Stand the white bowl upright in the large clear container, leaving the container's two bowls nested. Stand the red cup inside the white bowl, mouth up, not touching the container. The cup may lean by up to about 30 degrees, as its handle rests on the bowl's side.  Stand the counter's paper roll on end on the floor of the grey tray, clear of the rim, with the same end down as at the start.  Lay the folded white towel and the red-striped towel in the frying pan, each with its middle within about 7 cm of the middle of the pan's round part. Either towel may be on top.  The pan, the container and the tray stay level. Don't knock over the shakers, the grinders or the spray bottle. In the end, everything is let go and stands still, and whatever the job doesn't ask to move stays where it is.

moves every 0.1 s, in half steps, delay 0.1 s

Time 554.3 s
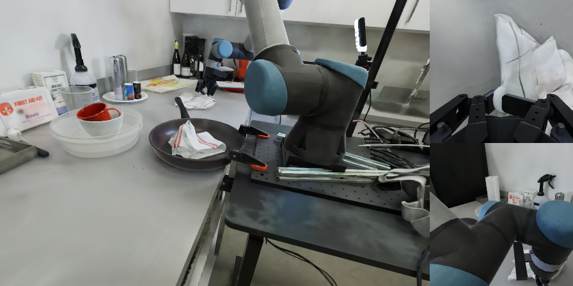C528 R492581539478596484423473443000

R499498504
hold
hold
hold
hold
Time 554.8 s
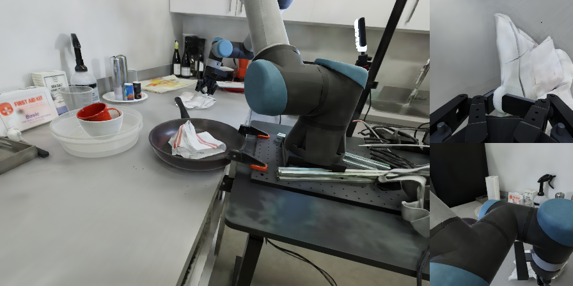C528 R492580540478596484423473442000

R500502497
R500502497
R500502497
R500502497
R500502497
R500502497
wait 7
R495486496501500498500
R492470494504500495500
R484444487506500492500
R479420481510500488500
R476402476511500486500
R475392470513500484500
R475386464514500483500
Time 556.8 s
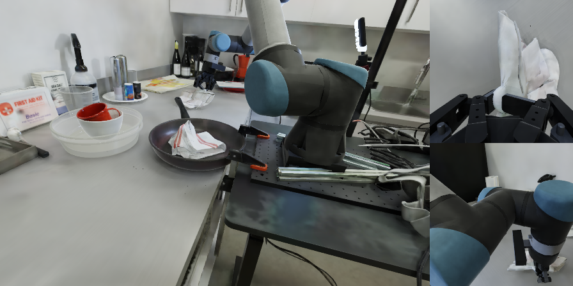C528 R489572537483598487422478442000

R476384460514500483500
R477384456514500483500
R479384453514500483500
R481390454514500483500
R482396455513500484500
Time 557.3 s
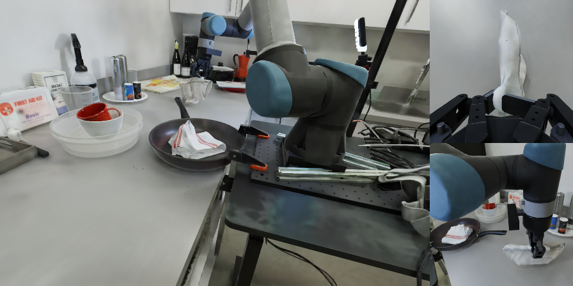C528 R486556531492599494420490440000

R484410459511500486500
R488422464510500488500
R492444475506500492500
R494462485505500494500
R496478492
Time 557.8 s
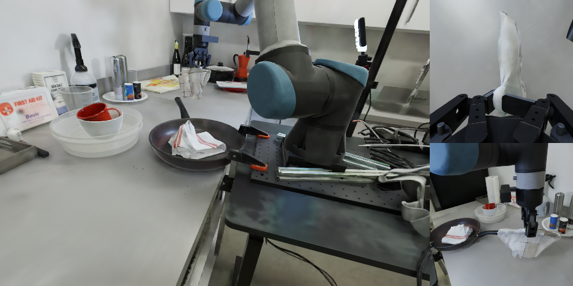C528 R484544526499600499420498440000

R498486496
R498492499
R500494500
R500496500
hold
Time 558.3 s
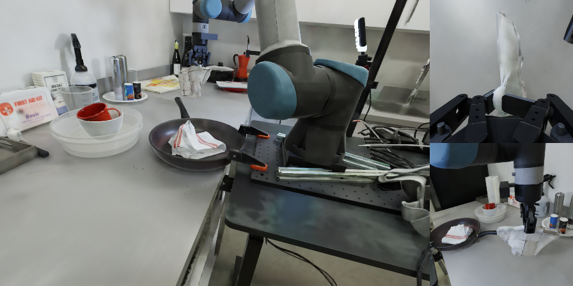C528 R483542524500600500420500440000

hold
hold
hold
hold
hold
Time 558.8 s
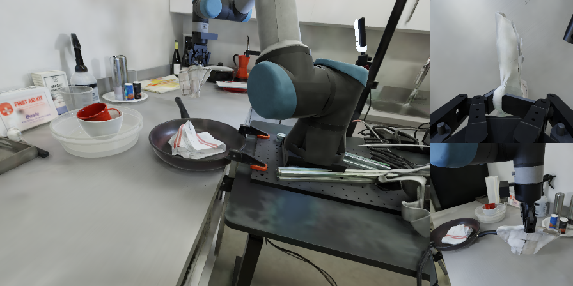C528 R483541524500600500420500440000

R501492480
R501482460
R503468423499518502500
R501456393499536502500
R502452366500554500500
R502450348500566500500
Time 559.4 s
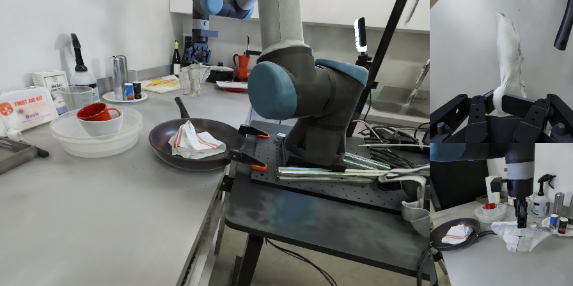C528 R484539519500600500418500443000

R503454336500574500500
R504460329500576500500
R505468324500578500500
R504474322500578500500
R503484320500578500500
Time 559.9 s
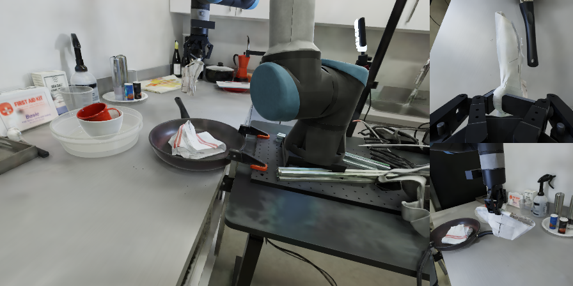C528 R484531492500600500402500480000

R503490320500578500500
R504496319500578500500
R504498319500578500500
R506500320500578500500
R506500320500578500500
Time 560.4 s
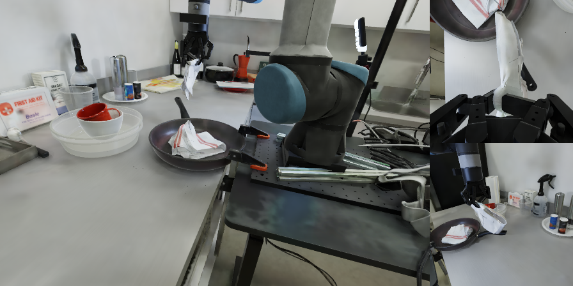C528 R484529465500600500402500521000

R506504320500578500500
R506506320500580500500
R510522324500580500500
R512536328499580502500
R520568344499566502500
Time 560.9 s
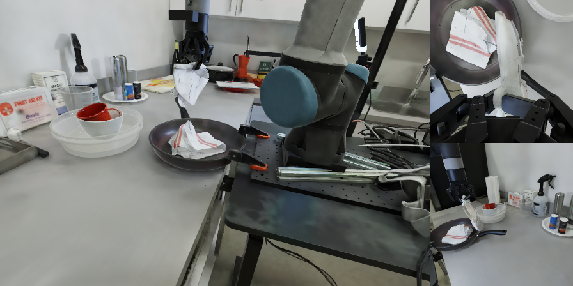C528 R485530438500600500419500559000

R524594361499554502500
R532616377498536499500
R537630386498522499500
R542634390498512499500
R546634391
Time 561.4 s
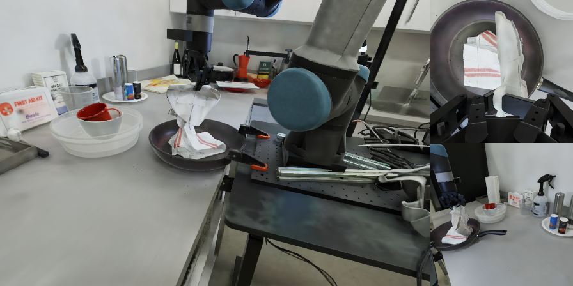C528 R489544417500600500437500578000

R548626392
R547618394
R545604403
R540592412
R534576425
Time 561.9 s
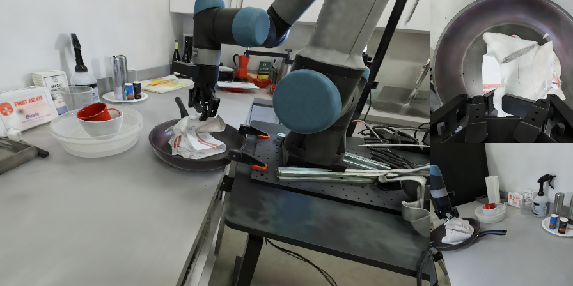C528 R495561403500600499438500579000

R529564438
R519544457
R513528472
R508516483
R505508491
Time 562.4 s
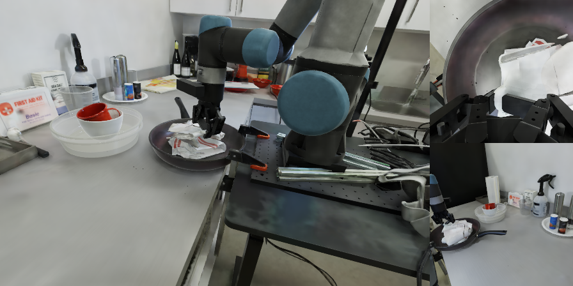C528 R499571393500600499438500579000

R502506494
R501504496
hold
hold
hold
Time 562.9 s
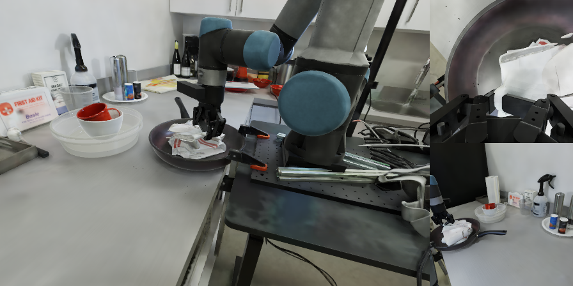C528 R500572392500600499438501579000

hold
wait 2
R500498503502500501540
R500498503502500501540
R500472503502500501540
R500446503500500500540
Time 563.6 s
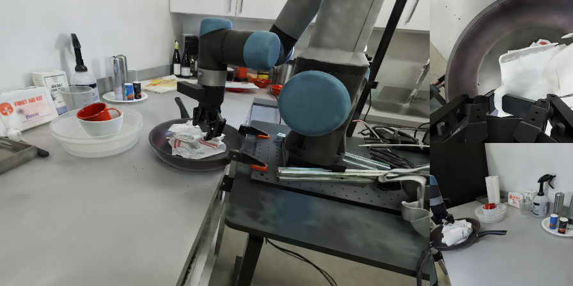C528 R500572392500600499438501579007

R500410503500500500540
R500382503500500500532
R500368503500500500520
R500364503500500500519
R500374503500500500508
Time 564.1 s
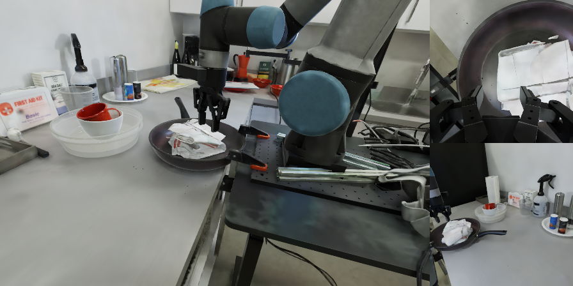C528 R500559392500600499438501579056

R500384503
R500402503
R500418503
R499442502
R499462502
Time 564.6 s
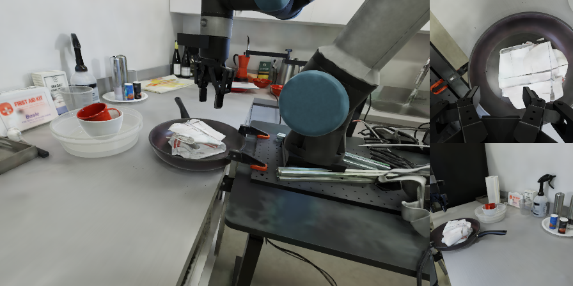C528 R500543392500600499438501578060

R497478503
R497488503
R497492503
R499496502
hold
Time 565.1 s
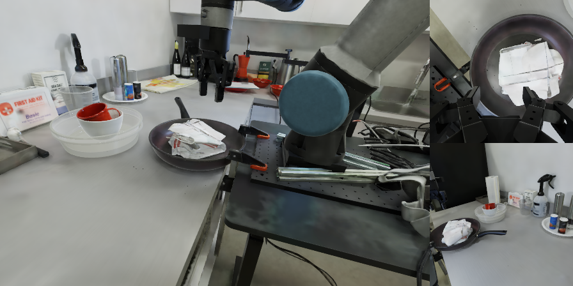C528 R500539392500600499438501578060

hold
hold
hold
hold
hold
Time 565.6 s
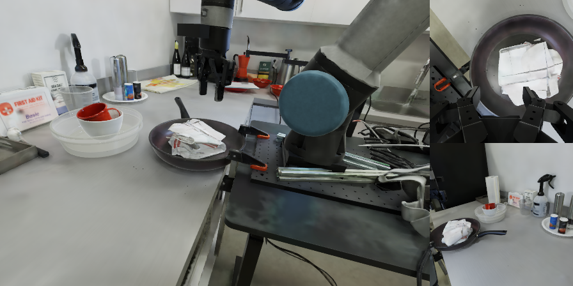C528 R500539392500600499438501579060

hold
hold
hold
hold
hold
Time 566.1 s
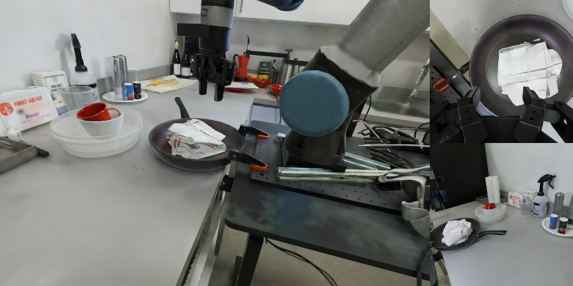C528 R500539393500600499438500579060

hold
hold
hold
hold
hold
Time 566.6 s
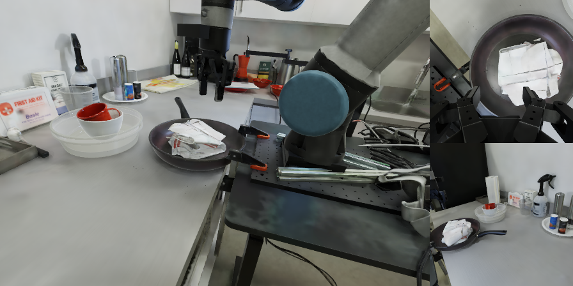C528 R500539392500600499438501579060

done
